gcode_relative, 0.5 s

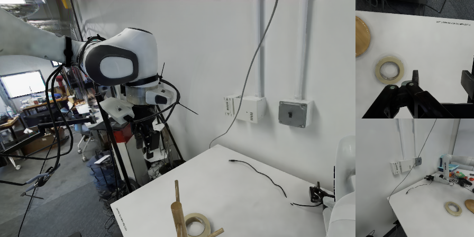R 479 63 362, -13 16 -98, -7 98 17, 62. Camera 333 -425 628, 48 81 -34, 82 -55 -16

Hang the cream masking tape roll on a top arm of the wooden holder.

G91 G1 X46.5 Y-12.6 Z-127.3 A-4.3 B1.6 C1.4 S46.3
